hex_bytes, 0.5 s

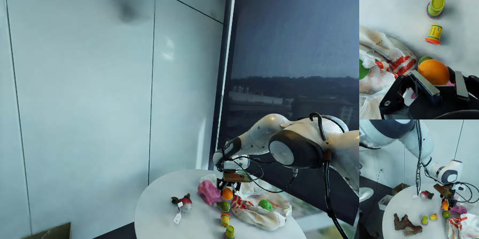R 339 572 818, 2 100 0, -100 2 6, 70. Camera 702, 1 15 99, 100 -8 0

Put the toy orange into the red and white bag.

7245647B47F580389FA96
